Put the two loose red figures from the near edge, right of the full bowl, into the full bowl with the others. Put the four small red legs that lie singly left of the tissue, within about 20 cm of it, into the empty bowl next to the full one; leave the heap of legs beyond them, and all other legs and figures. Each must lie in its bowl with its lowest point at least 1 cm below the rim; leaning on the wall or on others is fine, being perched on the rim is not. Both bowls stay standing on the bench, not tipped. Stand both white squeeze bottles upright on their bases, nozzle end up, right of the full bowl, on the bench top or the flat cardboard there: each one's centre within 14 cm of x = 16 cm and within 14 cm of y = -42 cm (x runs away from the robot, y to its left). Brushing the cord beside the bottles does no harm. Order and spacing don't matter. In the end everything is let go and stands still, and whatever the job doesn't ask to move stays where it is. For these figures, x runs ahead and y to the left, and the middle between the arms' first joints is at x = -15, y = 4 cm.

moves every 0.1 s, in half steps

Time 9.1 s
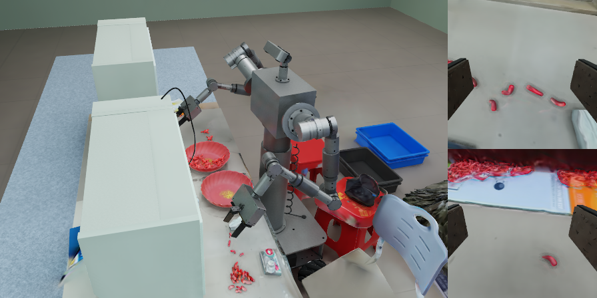C534 R430789738426563476468499595078e569764784 L506786527446582481466500594078e615781561

R525508507507496488500
R552520515511494474500
R571524521515490465494
R583526524517488457494
R587526525520488456494
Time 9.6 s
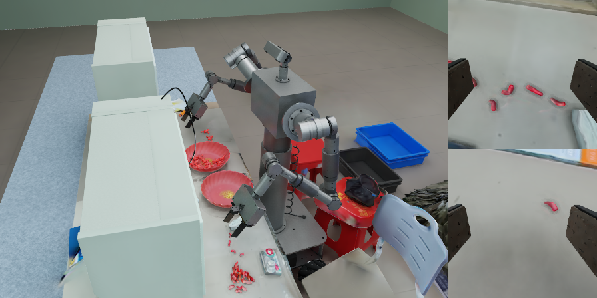C534 R447795743449584481461497592072e562766790 L506786527446582481466500594078e615781561

R587526525520488456495
R586526527520488456494
R586524527520488456495
R578526524519488460495
R572526519515488463500
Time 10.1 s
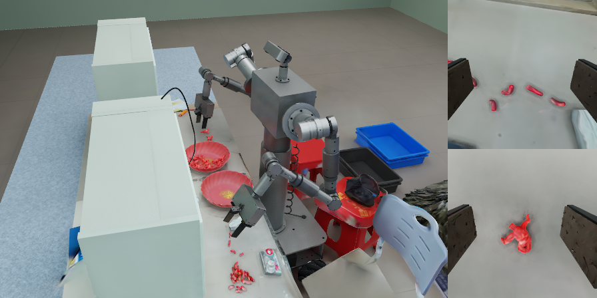C534 R469801750486599494450498587064e546770797 L506786527446582481466500594078e615781561

R554526515513492471500
R538524512510494478500
R519514505505496487500
R506506500
hold
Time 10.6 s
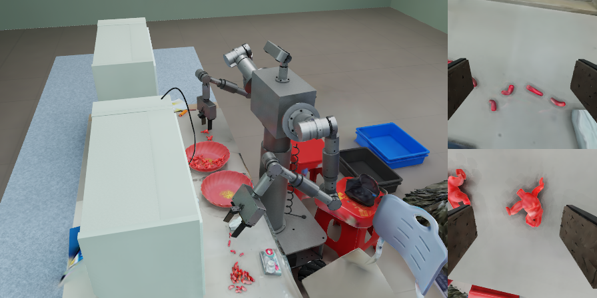C534 R476804751499600499447500585063e541771798 L506786527446582481466500594078e615781561

hold
hold
R497518503500500500488
R492532505500500500488
R494534504
R497530503
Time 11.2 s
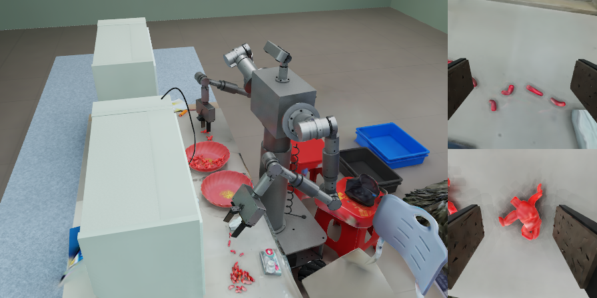C534 R474810752499600499447500585052e543770799 L506786527446582481466500594078e615781561

R499524502
R502520501
R502514501
R502510501
R502506501501500498460
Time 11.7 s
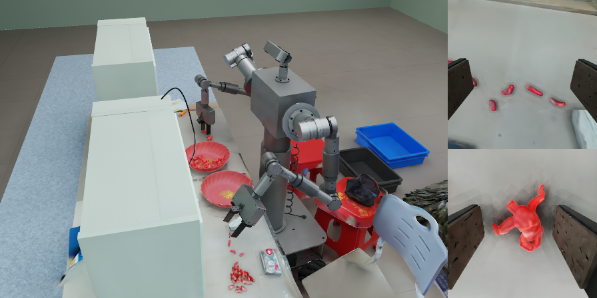C534 R474813752499600499447500585045e545769799 L506786527446582481466500594078e615781561

R502504501501500498460
R500502500500500500463
R500500500500500500463
R500502500500500500463
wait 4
R501474496500494500490
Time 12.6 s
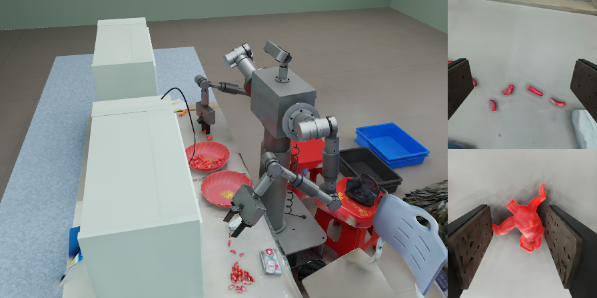C534 R475813752500600500447500585039e544770798 L506786527446582481466500594078e615781561

R501450492500488500490
R503432467500482500490
R505424444499480502490
R509438410499474502490
R514456384499472502490
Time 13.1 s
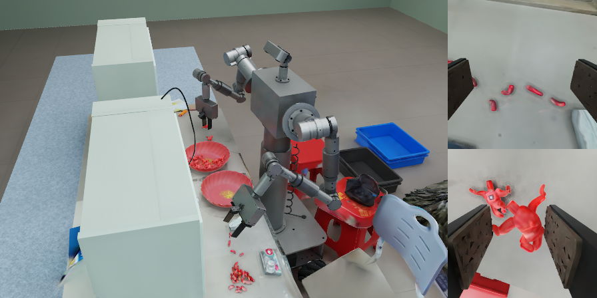C534 R477798738500600500432500574039e525777791 L506786527446582481466500594078e615781561

R515476369499470502490
R517490366499470502490
R518496366499470502490
R518498366498470499490
R516504378498472499490
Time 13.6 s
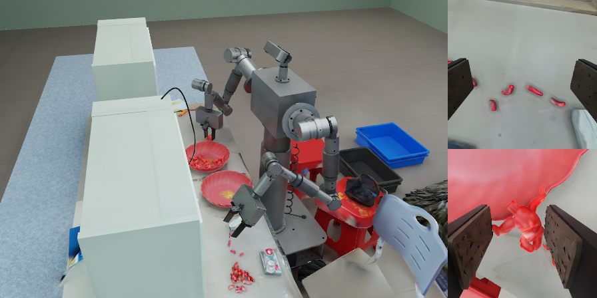C534 R482796704500600500415500553038e505784766 L506786527446582481466500594078e615781561

R516508391499474502490e458498423
R511534428500480500490e480498474
R506556460500482500490
R503560486500486500490
R501554496500488500490
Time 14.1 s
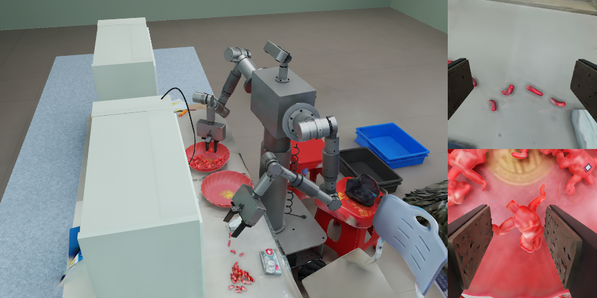C534 R484806690500600499407500538038e501784761 L506786527446582481466500594078e615781561

R501540503500492500490
R501528503500494500490
R499514502500498500514
R500504500500500500514
R500502500500500500510
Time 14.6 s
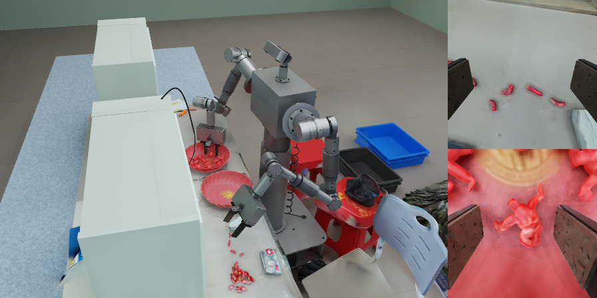C534 R484811690500600499406500535053e502784764 L506786527446582481466500594078e615781561

hold
hold
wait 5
R500472500
R500444500
R498430506
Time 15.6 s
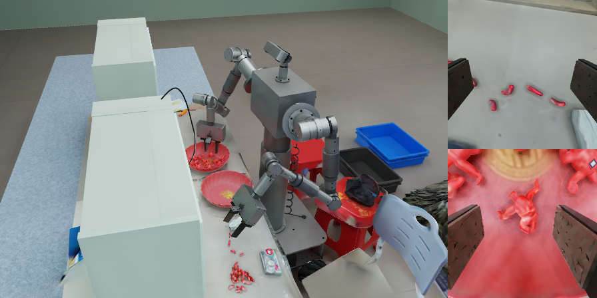C534 R484805691500600500406500535052e501784763 L506786527446582481466500594078e615781561

R498428516500498500500
R496450545
R495472568
R492490599500498500500
R491500618
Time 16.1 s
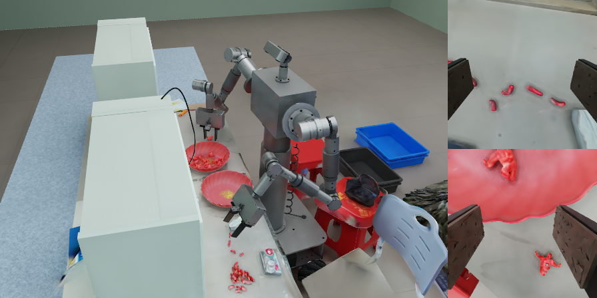C534 R483795708500600499405500532052e500781771 L506786527446582481466500594078e615781561

R491508626502500501505
R491512624502500501506
R494522604
R497534586501500498500e571446617
R500540553e556456582
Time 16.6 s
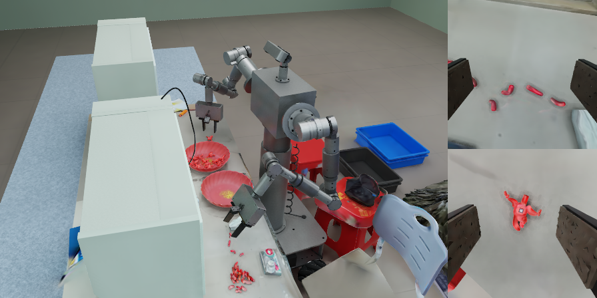C534 R481801734500600499405500532058e515772802 L506786527446582481466500594078e615781561

R500540530
R500522511
R499506504
hold
hold
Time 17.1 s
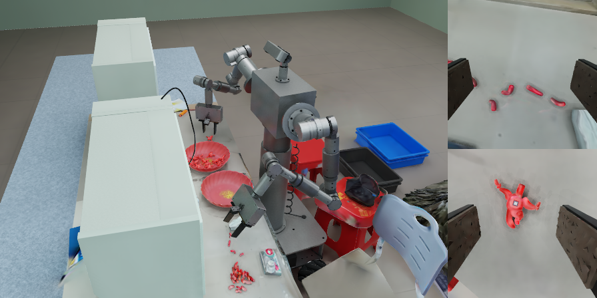C534 R480805736500600499405500532058e521769807 L506786527446582481466500594078e615781561

R499514502500514500492
R498530506500530500492
R501534504500520500500
R501530503
R501524503
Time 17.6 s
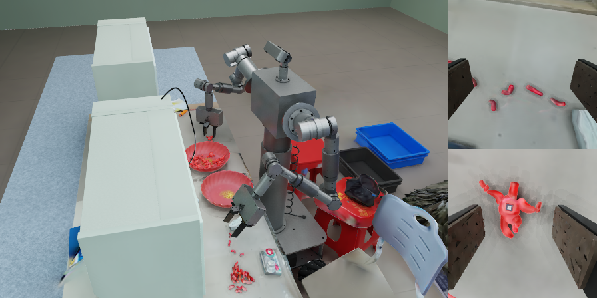C534 R480811737500600499410500543051e526768808 L506786527446582481466500594078e615781561

R501518503
R500512500
R500510500
R500506500500502500460
R500502500500502500460
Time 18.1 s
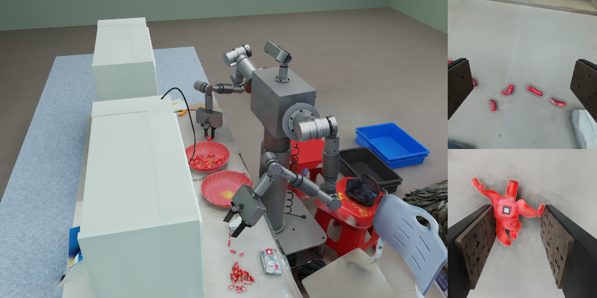C534 R480814737500600500410500544033e528768808 L506786527446582481466500594078e615781561

R499498502502500501468
R500500500500500500469
R500500500500500500469
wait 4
R499478497500502500490
R498454493500504500490
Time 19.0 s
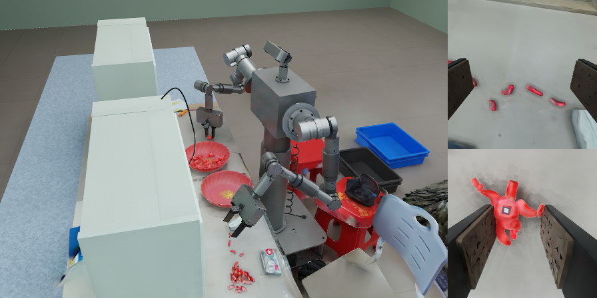C534 R481811737500600501411500545033e526769805 L506786527446582481466500594078e615781561

R498434470500506500490
R501426449500508500490
R499438415497510501490
R500452389497510501490
R501472375497510501490
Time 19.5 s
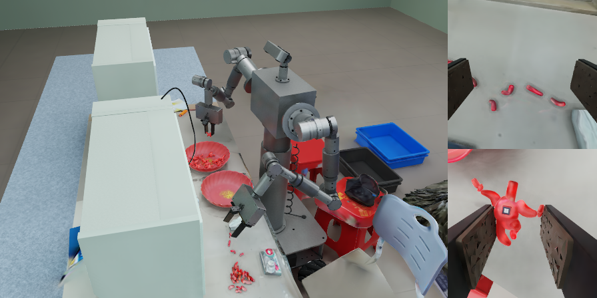C534 R481797718500600500416500554033e508781780 L506786527446582481466500594078e615781561

R500488370499510502490
R503502369500510500490
R504508372498510499490
R503528397500508500490
R503544420499508502490
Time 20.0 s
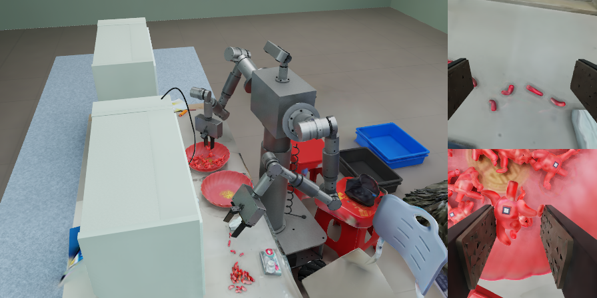C534 R481800688500600500421500562033e501784753 L506786527446582481466500594078e615781561

R502546454500506500490
R502542477500504500490
R501534492
R501526498
R500514500500502500514
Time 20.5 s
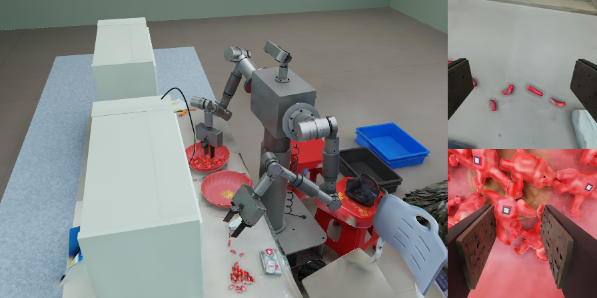C534 R482809683500600499423500564034e504785753 L506786527446582481466500594078e615781561

R500504500500502500514
R500500500500500500510
hold
hold
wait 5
R499472497494500506500
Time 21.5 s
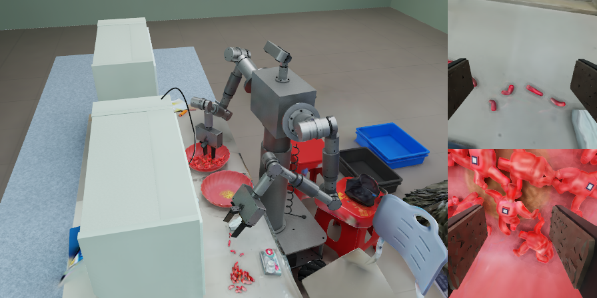C534 R481808682499600498423500564047e504785753 L506786527446582481466500594078e615781561

R499444496485500512500
R495424477479500516500
R493414459476500519500
R490430428475500523500
R485452405473500522500
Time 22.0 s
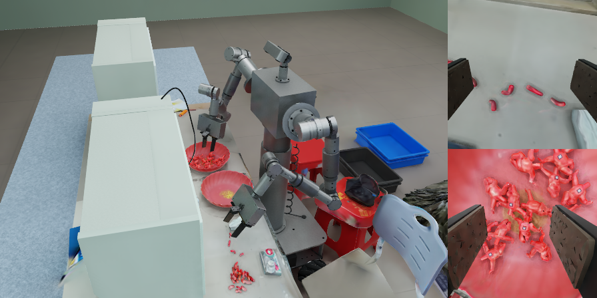C534 R480791672483596479424500565047e502784749 L506786527446582481466500594078e615781561

R484472386470500523500
R483486375469500527500
R485490371469500527500
R482490372470500525500
R483490371472500524500
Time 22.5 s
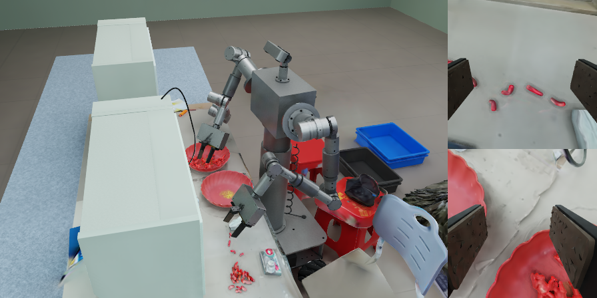C534 R475787639462580454424501565047e503783742 L506786527446582481466500594078e615781561

R487492372474500525500
R499494372484498514500e516490433
R508496373e517480400
R507496369
R503496369500502500500
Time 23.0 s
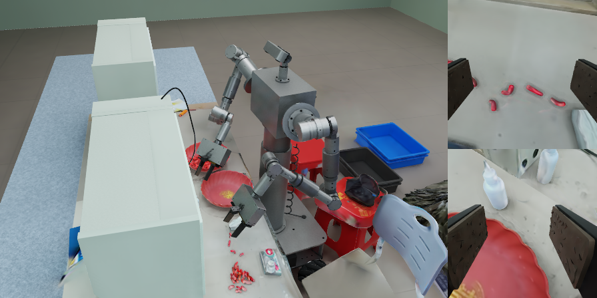C534 R474787605456573448424500565047e504779724 L506786527446582481466500594078e615781561

R489506396
R480512419499498502500e465468449
R478518448e456476474
R482522468
R490514486
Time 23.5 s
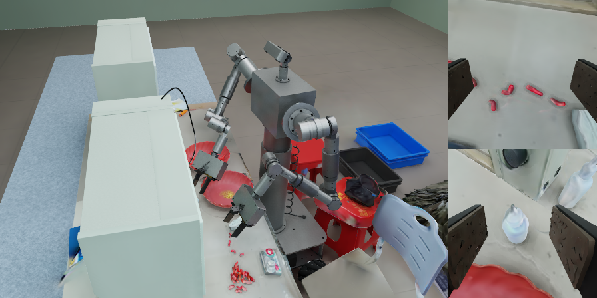C534 R469791589455572448424500565047e499773712 L506786527446582481466500594078e615781561

R497504497
hold
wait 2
R500516494500496500500
R498532487
R497544484500496500500
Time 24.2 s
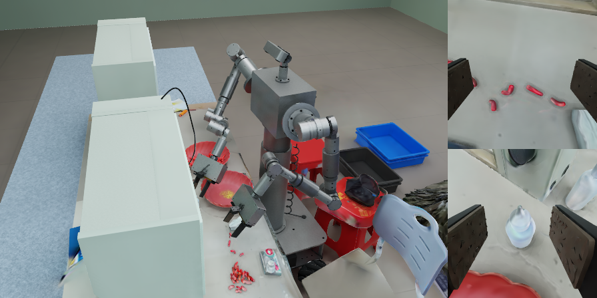C534 R469795586456572446422500563047e498773712 L506786527446582481466500594078e615781561

R493550483e485498505
R493544489e482498502
R492536493
R494524494
R497520497
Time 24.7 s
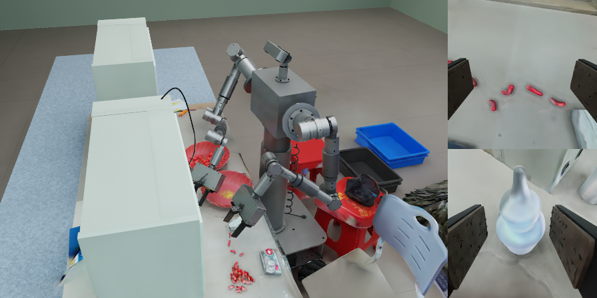C534 R468805584457572446422500563047e497773713 L506786527446582481466500594078e615781561

R499510497500500500460
R498502499500500500460
R500500500500500500469
R500500500500500500470
R500500500500500500470
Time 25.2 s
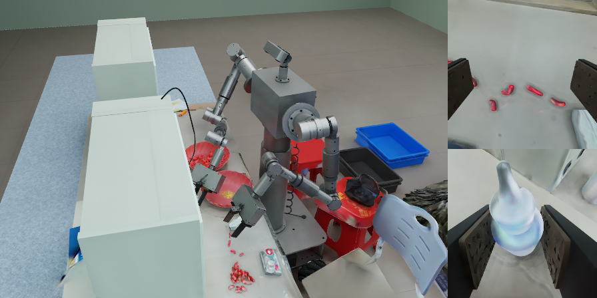C534 R468805584456572446422500563031e497773713 L506786527446582481466500594078e615781561

R500500500500500500470
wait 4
R503484503
R506468506
R510446512
R515432518
R520432528498502499490
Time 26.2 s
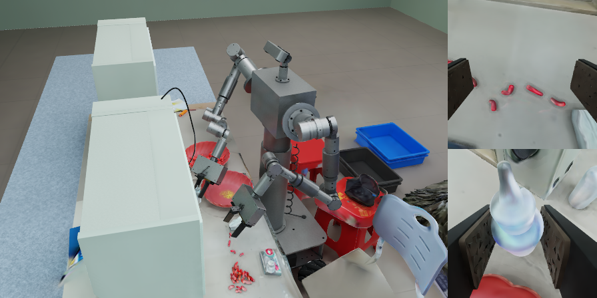C534 R471794587457572446422500563031e496773714 L506786527446582481466500594078e615781561

R524440540
R522462569500506500490e493516531
R517484593500508500490e495526556
R502498613500506500490
R487504625500506500490
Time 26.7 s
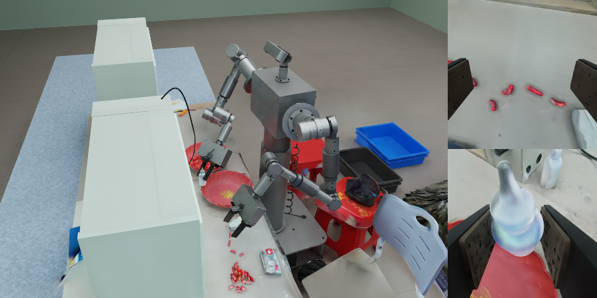C534 R475786606455571446425501566030e495777723 L506786527446582481466500594078e615781561

R473506628
R470504625
R465504628e508520613
R463504627e515514618
R463504627
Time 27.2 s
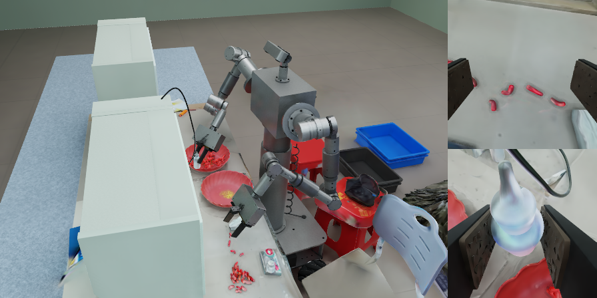C534 R466786642453571448426501567030e496782757 L506786527446582481466500594078e615781561

R463502625
R459504626
R457504625
R453502623502508501490e537466626
R450502622503512499490e550462616
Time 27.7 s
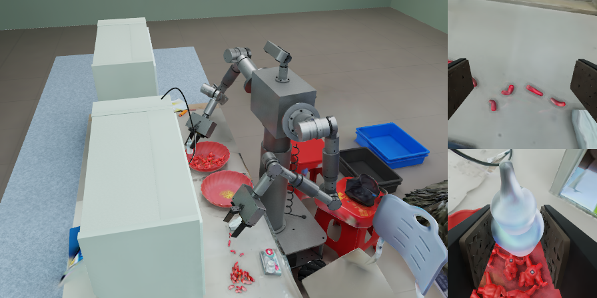C534 R455786674452572450428500569030e500776791 L506786527446582481466500594078e615781561

R446504621501514498490
R441504621502516501490
R440504619502518501490
R439502616500518500490
R444514609500516500490e563438574
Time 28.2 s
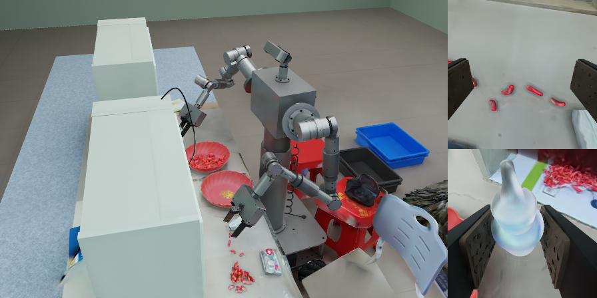C534 R439787704445571457439500579030e512761816 L506786527446582481466500594078e615781561

R447526604503516499490e566444558
R463548580501510498490
R471564556500504500490
R486562533
R494552517
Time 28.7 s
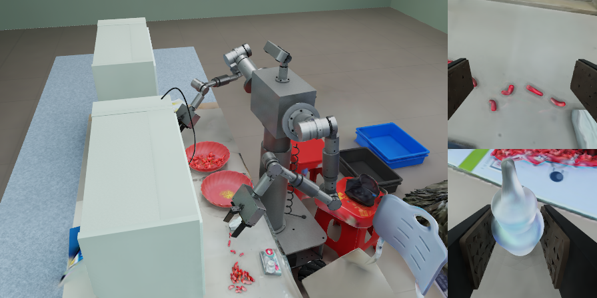C534 R431799719442572461444500583030e524752826 L506786527446582481466500594078e615781561

R500538506
R501528503
R500518500
R500512500
R500506500500500500519
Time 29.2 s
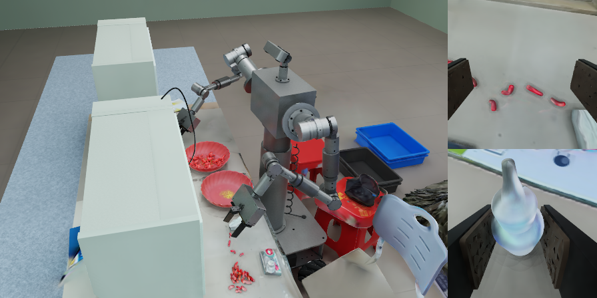C534 R431805720443572461444500583033e526752825 L506786527446582481466500594078e615781561

R500502500500500500519
R500500500500500500513
hold
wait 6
R509472505
R519444513
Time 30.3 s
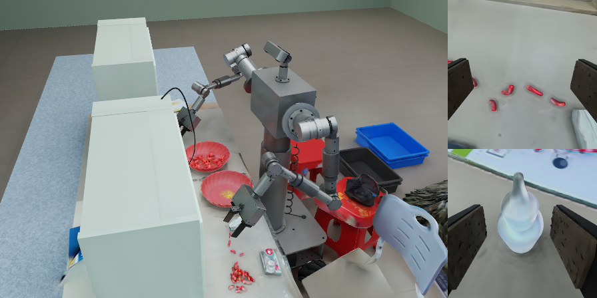C534 R432801720442572460444501583048e526751826 L506786527446582481466500594078e615781561

R529424513
R539416510
R542436479499498504500
R543460452495496507500e514530478
R550482414490492509500
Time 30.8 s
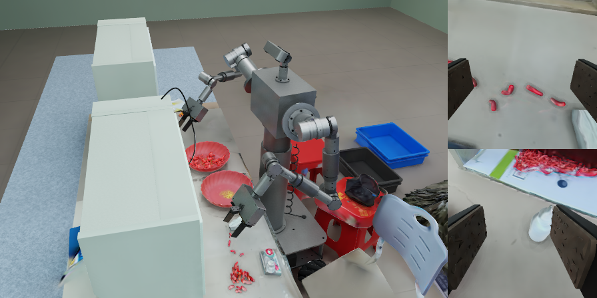C534 R442787718442570459443500582048e529748828 L506786527446582481466500594078e615781561

R555496388490488511500
R554500373487486512500
R551500370487488512500e534578410
R545500369487488512500e535574402
R542498366487488512500
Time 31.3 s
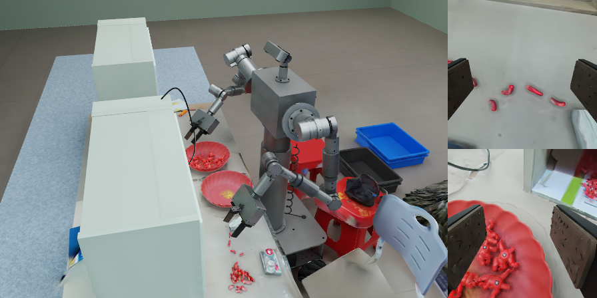C534 R456787683440557445433501574048e536769805 L506786527446582481466500594078e615781561

R535498368487488512500
R534498365487488512500
R534500365487488512500
R534498365487488512500
R531498367490490511500
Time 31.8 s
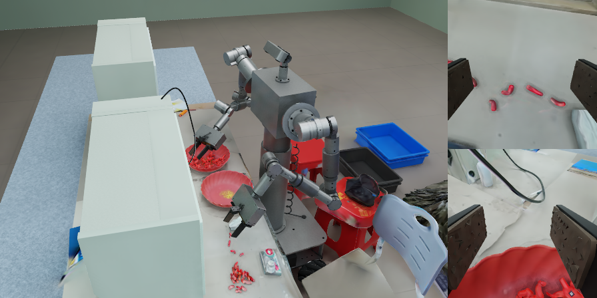C534 R464787649440544433426500567048e539780781 L506786527446582481466500594078e615781561

R529498366493492508500e522524387
R519496364496506505500e564510347
R509494363497522501500
R506492417498514499500e534494393 Le500500500
R498496423498520499500e516486395
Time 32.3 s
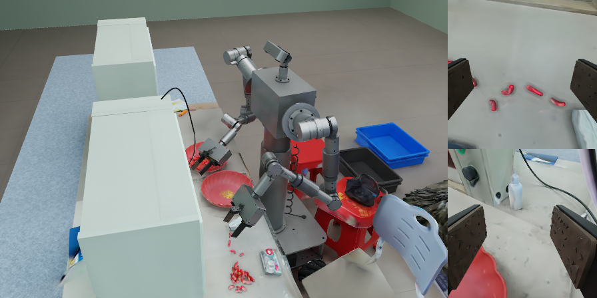C534 R467788619433541438433500574048e549781750 L506786527446582481466500594078e615781561

R490504450500518500500e499494427 Le500500500
R506490472e477504475 Le500500500
Re461514507 Le500500500
Re461514507 Le500500500
Re459512507 Le500500500
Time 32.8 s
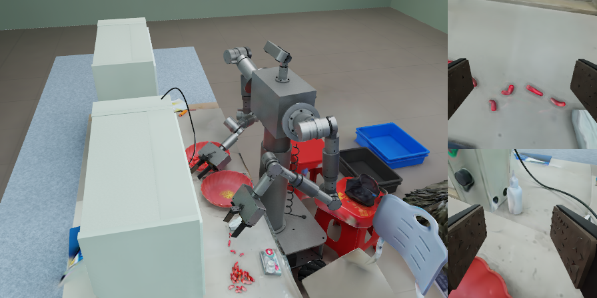C534 R466787614430540441436500577048e544782742 L506786527446582481466500594078e615781561

Re459512507 Le500500500
Re450512508 Le500500500
R491506448500518500500
R464528417500518500500
R450536414500508500500e414494420
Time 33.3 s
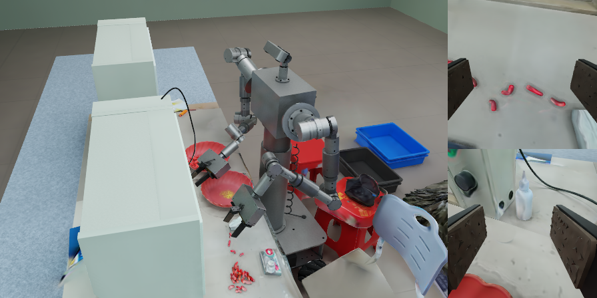C534 R463792603426541446442501581048e539781731 L506786527446582481466500594078e615781561

R433546444499502502500e383504458
R430540458
R439532474
R454518481e424498487
R471502492e436500496
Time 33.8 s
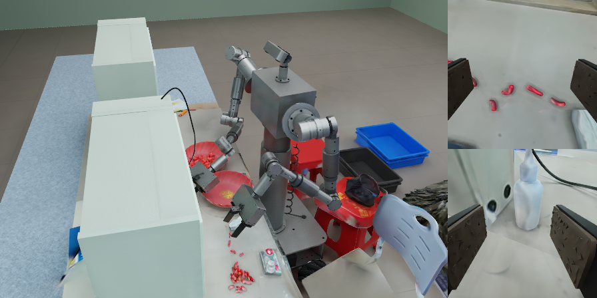C534 R451802593426540446441501581048e521781724 L506786527446582481466500594078e615781561

R481492500
R485494505
R486494503
R486492503
R488492504
R493496502
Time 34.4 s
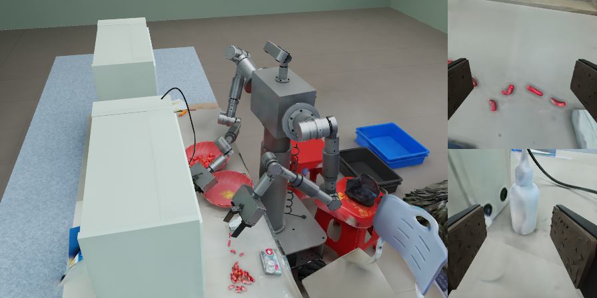C534 R450802594426540446442500581048e518781724 L506786527446582481466500594078e615781561

R495498502
R497498501
hold
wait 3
R481510489500502500500
R461522479500506500500
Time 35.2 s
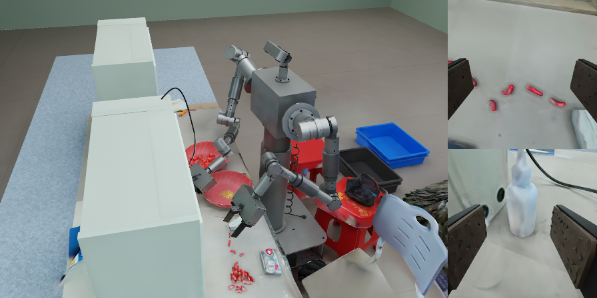C534 R446804593425540448443500582048e515780723 L506786527446582481466500594078e615781561

R456520476
R459514472e444482473
R470510477e444486480
R474506482
R488504491500500500460
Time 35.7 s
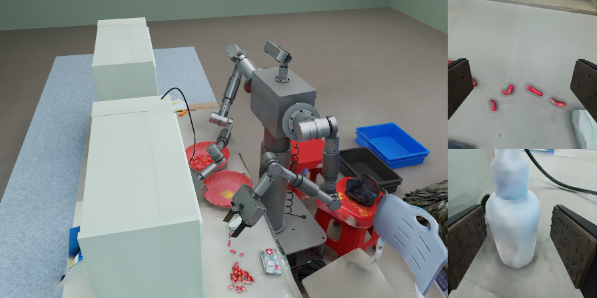C534 R438808588424540449445500583040e506777717 L506786527446582481466500594078e615781561

R497500497500500500460
R500500500500500500470
R500500500500500500471
R500500500500500500471
R500500500500500500471
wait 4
R514494509
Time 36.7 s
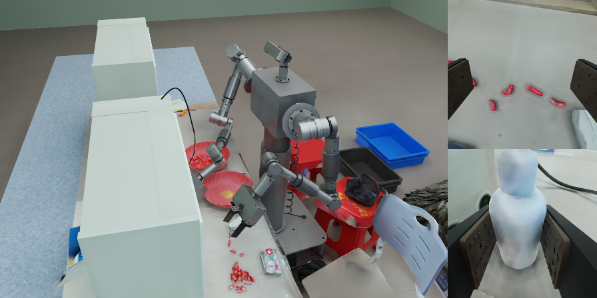C534 R438808588424540449445500583030e506777717 L506786527446582481466500594078e615781561

R527488518
R546478531
R559476543e513518541
R572462554e514520550
R578448562
